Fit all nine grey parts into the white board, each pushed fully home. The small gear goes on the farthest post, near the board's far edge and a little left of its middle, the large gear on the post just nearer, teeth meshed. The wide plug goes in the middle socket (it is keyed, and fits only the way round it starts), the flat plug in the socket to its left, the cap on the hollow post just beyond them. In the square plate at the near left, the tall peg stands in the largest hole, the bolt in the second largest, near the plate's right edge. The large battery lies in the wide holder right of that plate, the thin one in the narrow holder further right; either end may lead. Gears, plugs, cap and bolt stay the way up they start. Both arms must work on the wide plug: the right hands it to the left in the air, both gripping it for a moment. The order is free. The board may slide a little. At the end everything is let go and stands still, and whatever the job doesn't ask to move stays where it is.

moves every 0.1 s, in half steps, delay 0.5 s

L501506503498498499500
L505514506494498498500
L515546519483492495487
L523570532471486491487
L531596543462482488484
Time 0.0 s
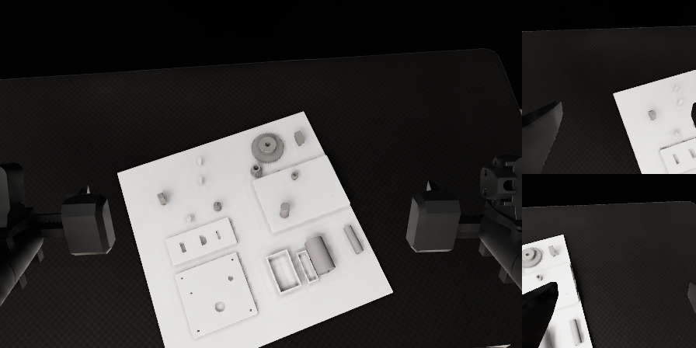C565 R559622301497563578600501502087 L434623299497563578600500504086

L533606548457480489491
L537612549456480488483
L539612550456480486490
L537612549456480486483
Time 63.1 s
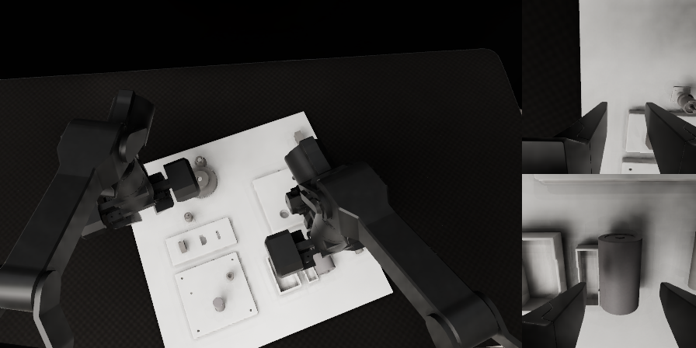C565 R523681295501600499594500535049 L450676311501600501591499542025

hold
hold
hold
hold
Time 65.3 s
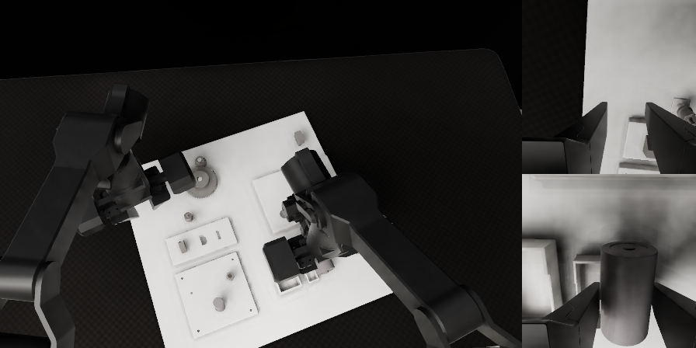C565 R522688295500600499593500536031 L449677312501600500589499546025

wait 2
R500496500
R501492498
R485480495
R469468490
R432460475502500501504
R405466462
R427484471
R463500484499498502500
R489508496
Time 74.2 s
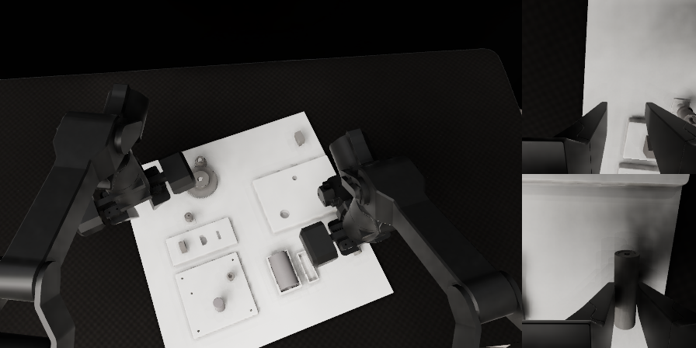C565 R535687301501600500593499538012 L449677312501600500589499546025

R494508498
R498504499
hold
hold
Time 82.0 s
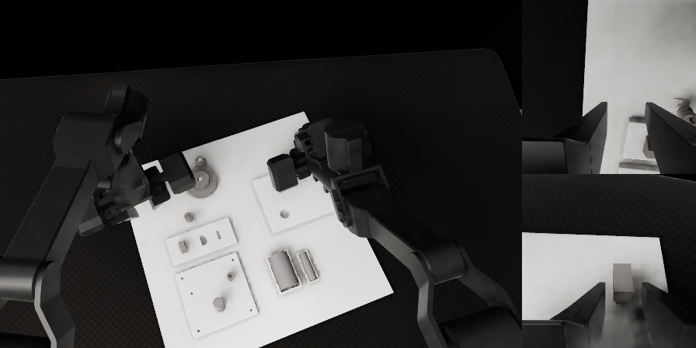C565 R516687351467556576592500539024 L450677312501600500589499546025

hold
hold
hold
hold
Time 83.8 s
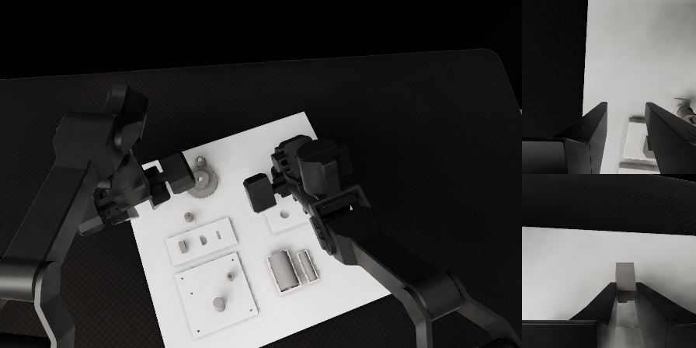C565 R504681338466556575591500542009 L450677312501600500589499546025

R437488428500498500500 L575500515
R463492457 L581498515
R481496479 L576500513
R497500497 L553500504
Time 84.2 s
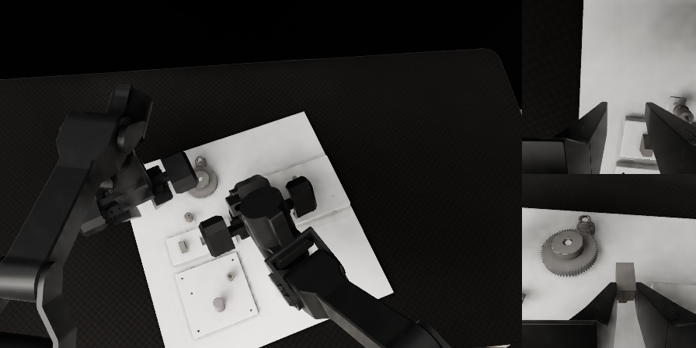C565 R487678318464557574590500544009 L452676312501600500589499545025

L537500495
L522502482
L518502476
L510502482
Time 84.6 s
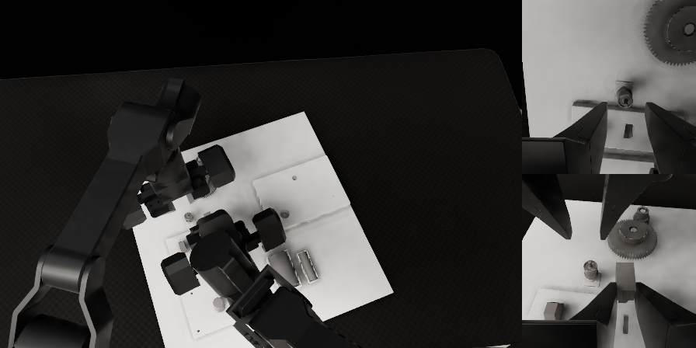C565 R476676306463556574589499545009 L467676315501600500589499545025

L504502493
hold
hold
hold
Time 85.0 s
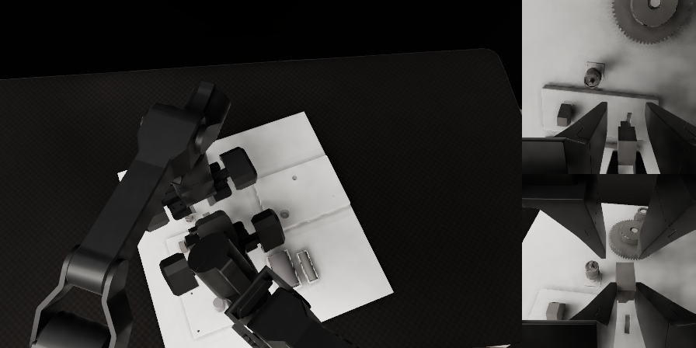C565 R476676306464556574589499545009 L474676313501600500589500545025

hold
L499498497
L501500496501500498500
L502500494
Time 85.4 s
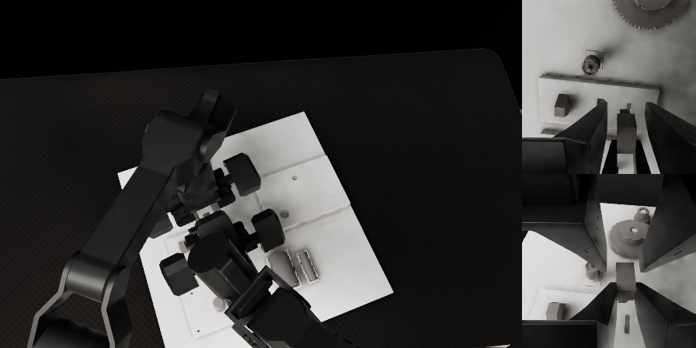C565 R476676306464556574589499545009 L475677311501600500589500545025

L502502494501498496500
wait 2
L500500500500500500481
L500500500500500500481
L500500500500500500494
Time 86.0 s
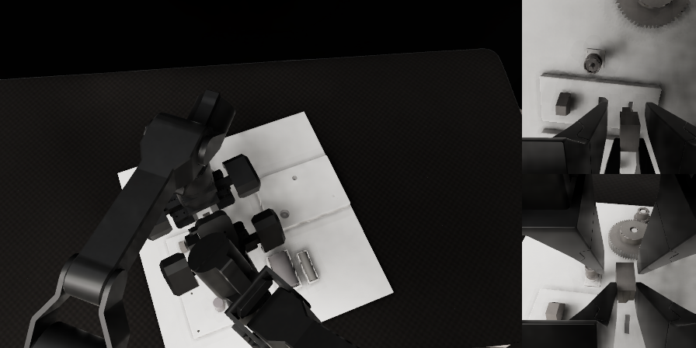C565 R476676306464556574589499545009 L475677310501600500589499546025

hold
hold
hold
hold
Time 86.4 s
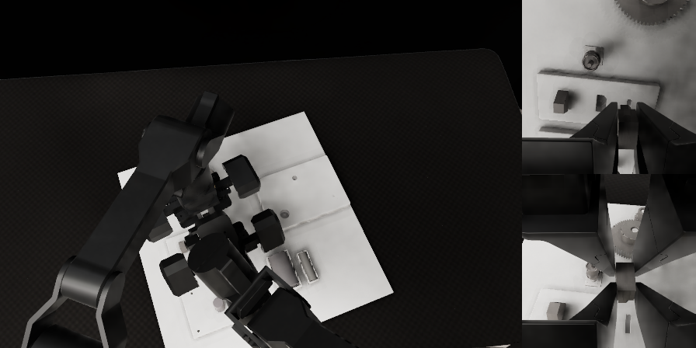C565 R476676306463556574589499545009 L475677310502600501589498546010

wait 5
R500500500500498500517
R500500500500498500517
R498500499500500500511
R501502498
hold
hold
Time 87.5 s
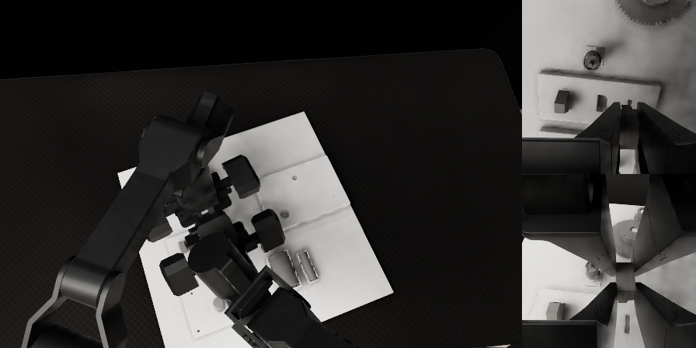C565 R476676306464556574589499545012 L475677310502600501589498546009

hold
R504494495
R506490487
R516478469
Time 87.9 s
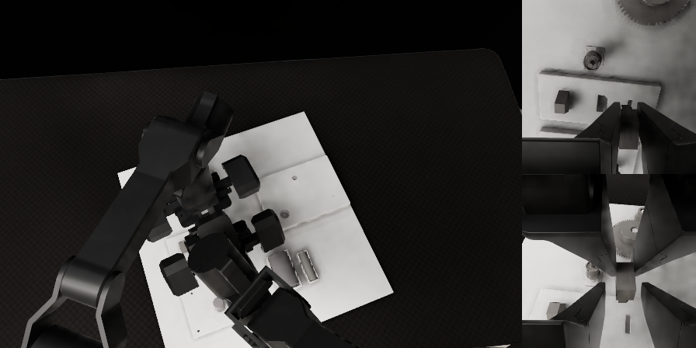C565 R476676306463556574589499545024 L475677310502600501589498546009

R524470455
R542470467492502498500 L494512492499508502500
R557478484485504495500 L486524483499514502500
R588478500473510492500 L484538478501516503500
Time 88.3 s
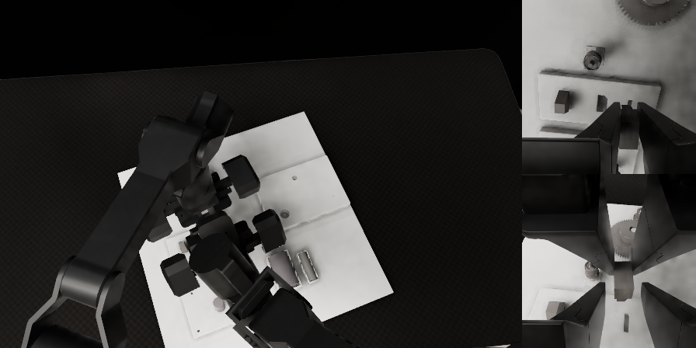C565 R477675305463556574589499545024 L475677310502600501589498546009

R607478506464510487500 L484542478501516503500
R622476513461512486500 L491528489501510503500
R622474513461512486500 L499514497
R624474512459512485500
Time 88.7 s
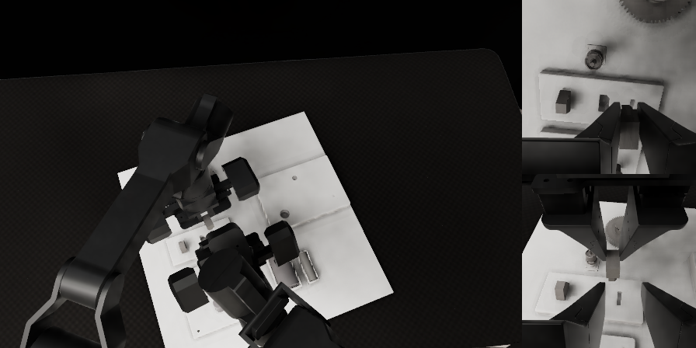C565 R483670299465559573590499544024 L474678309502600500590498544009

R624472512459514485500
R623474509461512486500
R617476509462512486500
R586482508472508489500
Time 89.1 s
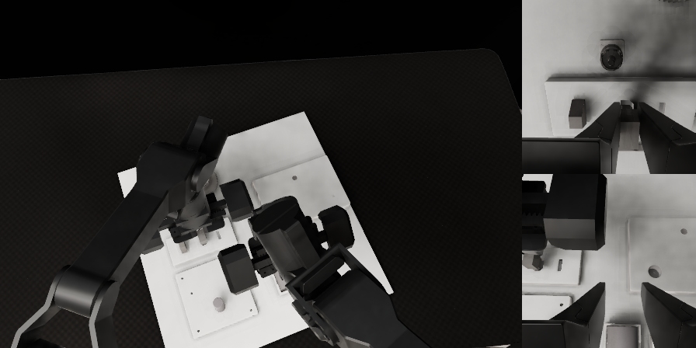C565 R504665301476578558593502536024 L472685306501600501594499535009

R560486504480506492500
R527494502490502497500
R510498501
hold
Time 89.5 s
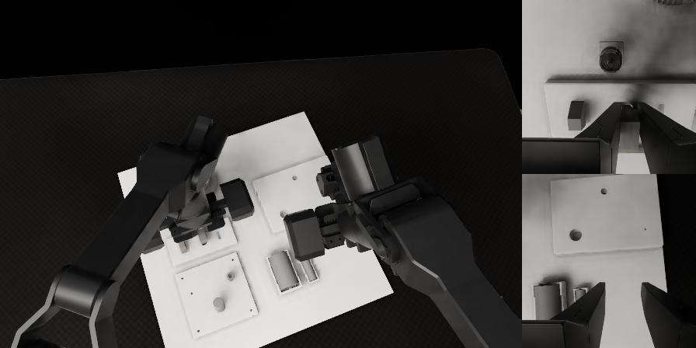C565 R529659303489593536596501527024 L472685306501600501593499535009

hold
hold
hold
hold
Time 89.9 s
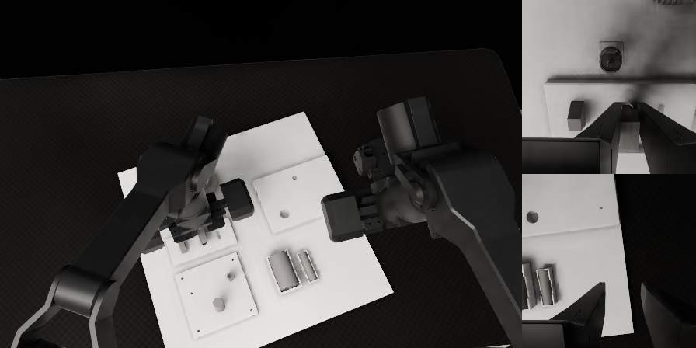C565 R540656304494597525597500523024 L472685306501600501593499536009

L500502500
L501504498
L499504497
L501506498
hold
L500504500
L498502499
L499502497
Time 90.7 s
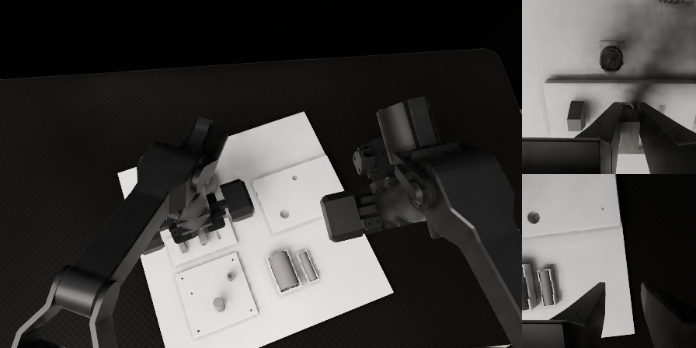C565 R540657305494597525597500523024 L472685305501600501593499536009

L501502498
L503502499
L502502501
L503502503
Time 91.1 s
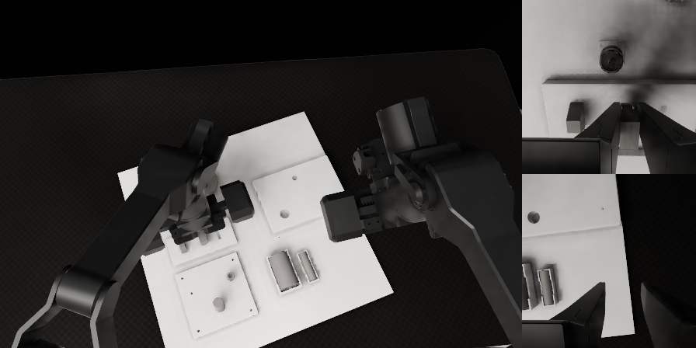C565 R540657304494597525597500523024 L472686305501600501593499536009

L499502504
hold
L498500499
L499502497
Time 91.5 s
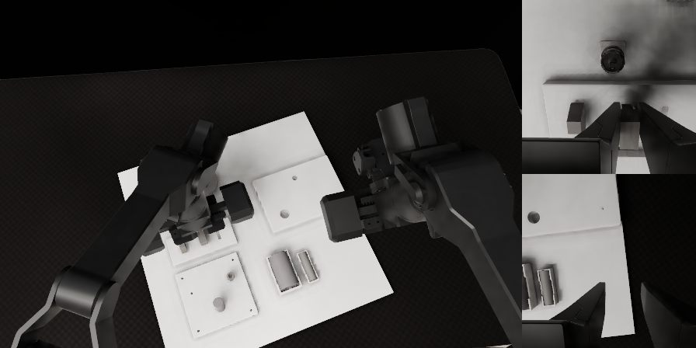C565 R540657304494597525597500523024 L471686305500600501593499536009

L499502497
L499502497
L503506499
L501508503
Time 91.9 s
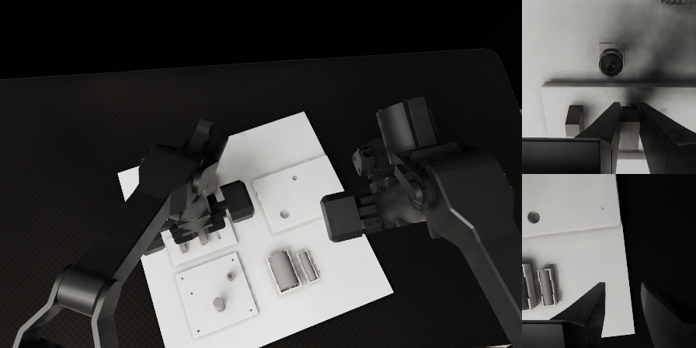C565 R540657304494597525597500523024 L472686306500600501593499536009

L502510501
L500510500
L502508501
L501506498
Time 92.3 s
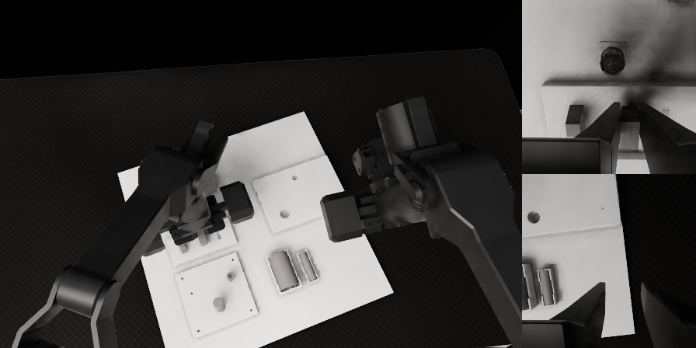C565 R540657304494597525597500523024 L471687305501600501593499536009

L500504500
L501504498
L500504500
L500506500
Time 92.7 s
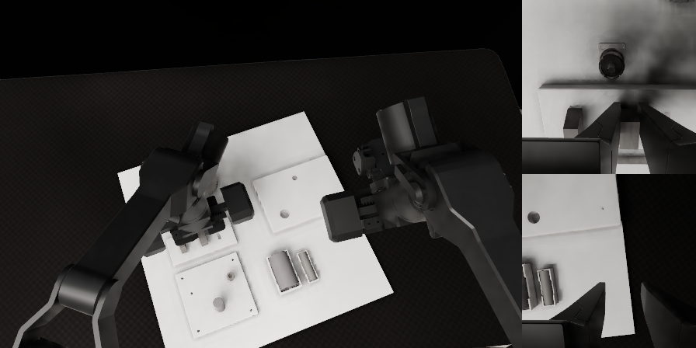C565 R540657304494597525597500523024 L472688306501600502593499536009

L501506498
L501504498
L500504500
L500504500
L500504500
L498504499
L499504497
L501504498
L500506500
L500506500
L501504498
hold
L498504499
L501502498498498499514
L500498500500498500514
L500490500500500500508
L500480500
L500468500
L500458500
